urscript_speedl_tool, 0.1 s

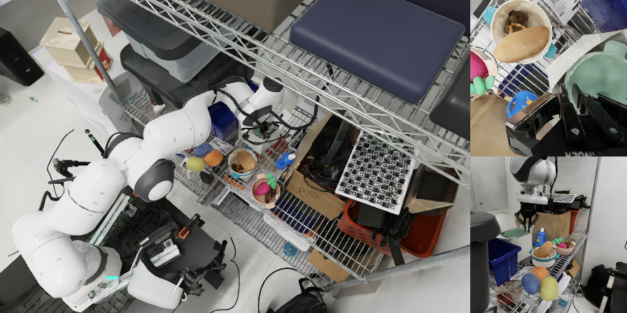R 90 1094 661, -4 100 8, -11 -9 99, 15. Camera 1251, -2 89 45, 100 2 0

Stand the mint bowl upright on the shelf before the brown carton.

speedl(in_tool([0.006, 0.001, 0.061, 0.00, 0.00, 0.00]), a=5)
rq_move(214)
